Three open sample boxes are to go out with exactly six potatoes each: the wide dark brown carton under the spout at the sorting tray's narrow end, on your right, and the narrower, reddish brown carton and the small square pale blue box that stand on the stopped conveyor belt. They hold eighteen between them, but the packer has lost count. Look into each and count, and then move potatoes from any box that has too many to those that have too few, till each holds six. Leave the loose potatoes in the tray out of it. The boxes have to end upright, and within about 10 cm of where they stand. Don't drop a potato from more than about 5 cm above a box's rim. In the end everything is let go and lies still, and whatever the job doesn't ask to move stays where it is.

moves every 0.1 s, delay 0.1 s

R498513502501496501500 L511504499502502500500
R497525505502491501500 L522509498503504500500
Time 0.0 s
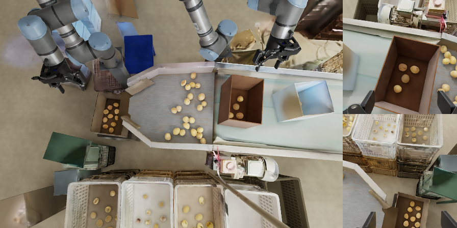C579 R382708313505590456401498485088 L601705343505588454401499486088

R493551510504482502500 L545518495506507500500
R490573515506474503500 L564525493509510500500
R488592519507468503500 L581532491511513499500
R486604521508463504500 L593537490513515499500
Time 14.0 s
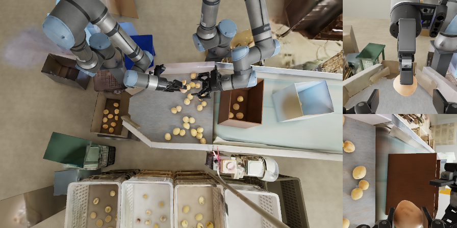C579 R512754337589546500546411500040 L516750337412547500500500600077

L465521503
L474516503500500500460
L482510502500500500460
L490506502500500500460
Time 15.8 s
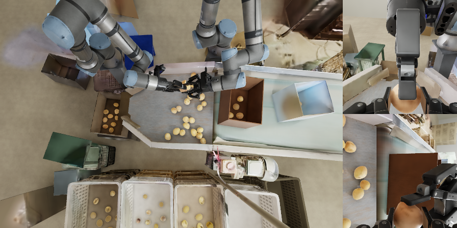C579 R511755337588547500547412500040 L507755337412547500500500600044

R501499500500500500526
R490493500500499500522
R478488501500499500505
R454487500500500501500 L511494500
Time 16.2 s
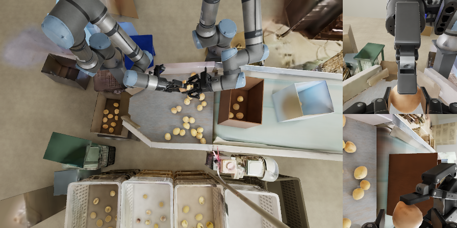C579 R510754337588547500547412500066 L507755337412547500500500600044

R432489499500500503500 L522489499
R415505495500501508500 L546480497500500499490
R404521492501501513500 L566472495500500497490
R398536489501501517500 L585471494500499493490
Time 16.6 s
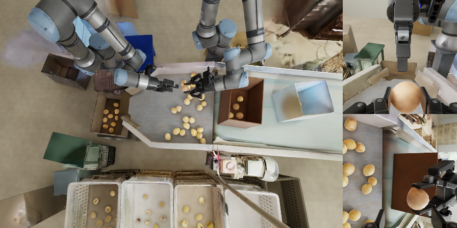C579 R494752336586551499551414499066 L513752337412547500500500600044

R395546488502501519500 L598471493501499489490
R394552487502501520500 L607474492501498486490
R394554487502501521500 L611477492501498484490
R393556487502501521500 L615481492501498483490
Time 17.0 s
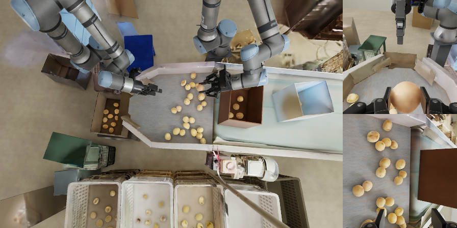C579 R469763331577564499564423498066 L537746336417555500499499600044

R393556487502501521500 L616484491501498482490
R393557488502501521500 L617488491501498482490
R394558489502502521500 L618491491501497481490
R394559492502502521500 L619495491501497481490
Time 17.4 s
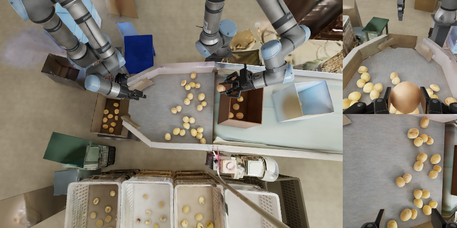C579 R444777327564576498576435497066 L564742334426567499497499600044

R394561494502502521500 L619498491501497481490
R395563498502502521500 L620500491501497481490
R396565501502502521500 L620501491501497481490
R397567504502501521500 L620502491501498481490
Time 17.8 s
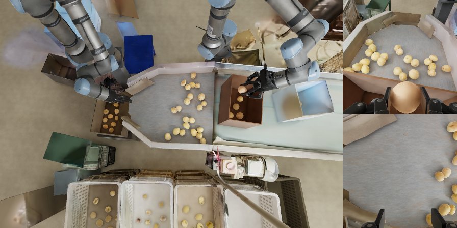C579 R419791325550586498586450495066 L592742332437578498494498600044

R397568506502501521500 L619502491501498482490
R398569507503501522500 L619502491501498482490
R398569508503502522500 L619502490502497482490
R399569509502502522500 L620502490502497481490
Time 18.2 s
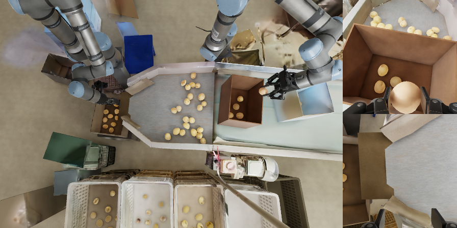C579 R394807325534594498594466493066 L621742331449586498492498600044

R399569509502502521500 L620502490502497481490
R400570509502502521500 L620502490501497481490
R400571509502501521500 L620502491501497481490
R404576508502501521500 L616502491501498482490
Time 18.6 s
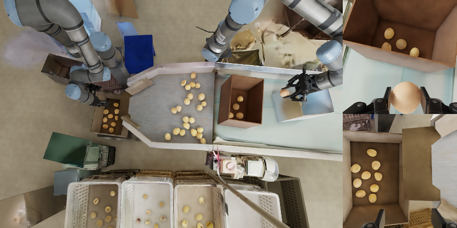C579 R370824326517599499598483491066 L649743329464593498490498599044

R408580506502501520500 L613502492501498482490
R416587503502501515500 L595502493501498485490
R422592502501501510500 L578502494501498488490
R431595500501500506500 L553501496501499492490
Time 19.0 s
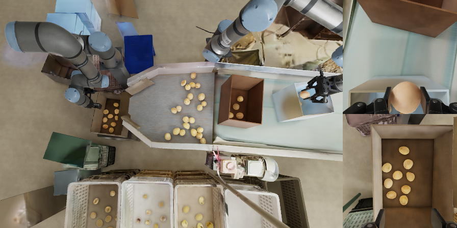C579 R349843326502600499599498490066 L674743327477597499488498599044

R439597500 L534501498500499495490
R452584500 L519501499
R462572500 L510500499
R475550501 L506500500
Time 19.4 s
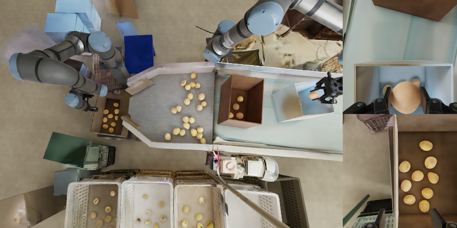C579 R335864325500600500599500490066 L681743327480598499487498599044

R485531501 L504500500
R492518501 L503500500
R496509501
R498505500
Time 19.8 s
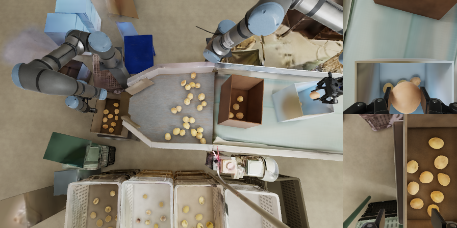C579 R332871325499600500599501490066 L682743327481598499487499599044

R498503500
hold
hold
hold
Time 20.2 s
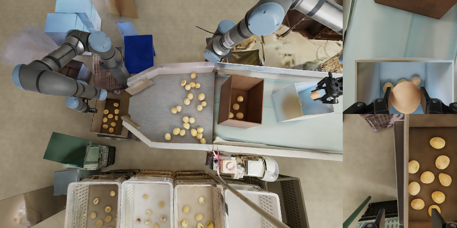C579 R331872325499600500600501490066 L683743327481598499487499599044

hold
hold
R501511500500501500470 L499511500
R501524500500501500470 L499522500
R502542500500501500470 L498544500
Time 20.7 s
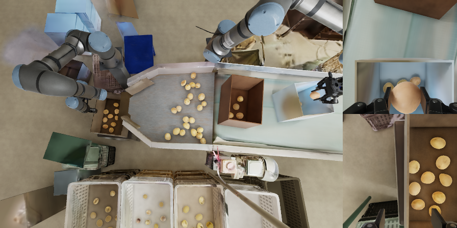C579 R331873325499600500599501490066 L682744327481598499487499599044

R502557500 L498562500
R502557500500500500485 L498580501
R502553500 L498592501
R501538500500500500464 L498594501
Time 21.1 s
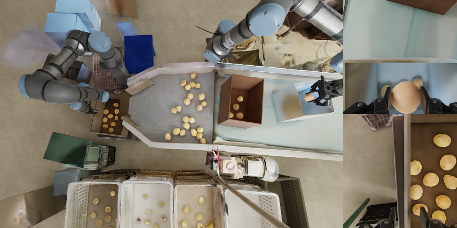C579 R331886325499600500599501489036 L682759327481598499487499599044

R501525500500500500464 L498592501
R501514500500500500464 L498575501
R501507500 L498560501
R501503500500500500478 L498540501500500500516
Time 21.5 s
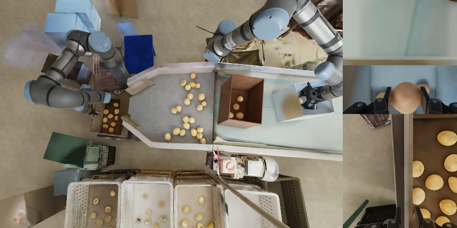C579 R332892325499600500599501489007 L682780327481598499487499599044

R501501500500500500493 L499525501500500500516
R494497503500500500495 L499514500500500500516
R486495504500500500495 L499507500500500500516
R478495504500500500495 L499493500500500500512
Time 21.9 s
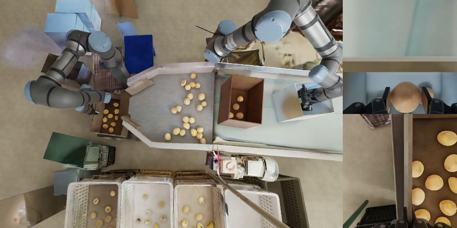C579 R331892326499600500599501490005 L682785327481598499487499599060

R472496504 L499480500
R470497502 L499456499
R470497502 L500433499
R477498501499500500540 L500414498
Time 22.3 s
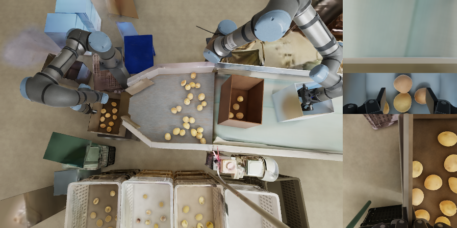C579 R325891327499600500599501490005 L682780327481598499487498599060

R484498500499500500540 L500401498
R491498499499500500540 L499397498
R495498499499500500540 L499397499
R498486499500500499540 L498412499
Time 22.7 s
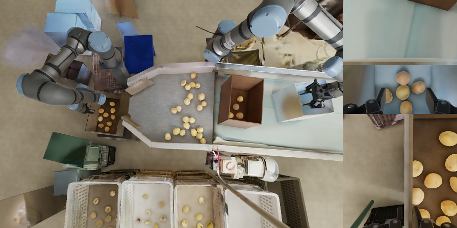C579 R321891327499600500599501490033 L682758327481598499487498599060

R499473499500500499540 L498427500
R503455498500500499540 L498449500
R507440499500500499540 L499467500
R514444498503508497530 L499481500
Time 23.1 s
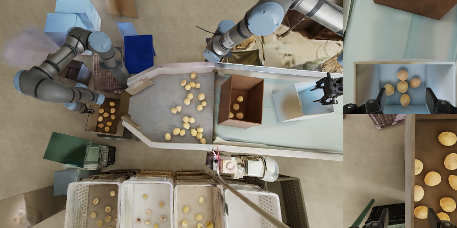C579 R320884326499600500599501490072 L682742327481598499487498599060

R521451496506516495516 L499489500
R533465494511528492500 L499493500
R542475492515537489500 L499494500
R550482490517543487500 L499495500
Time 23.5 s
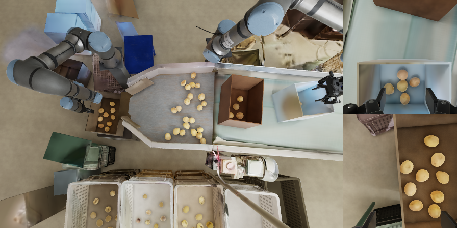C579 R326873326504600505597497474087 L682740327481598499487498599060

R554486487519547486500 L499497500
R555489487519547486500
R555490487519547486500
R547492488516540488500
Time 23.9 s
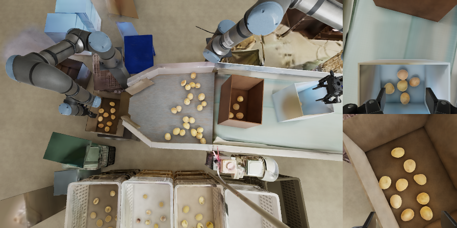C579 R338870323520597516579494439087 L681739327481598499487499599060

R540493490513533490500
R528495493509522493500
R518497495506514495500
R511498497503507497500
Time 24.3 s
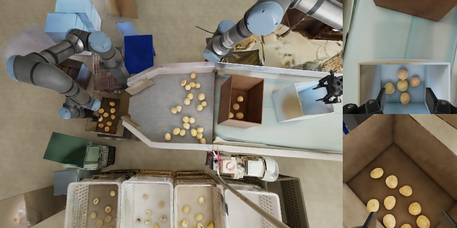C579 R346869321532593519561496421087 L681739327481598499487499599060

R506499499502504499500
R504499500
R503500500
R502500500
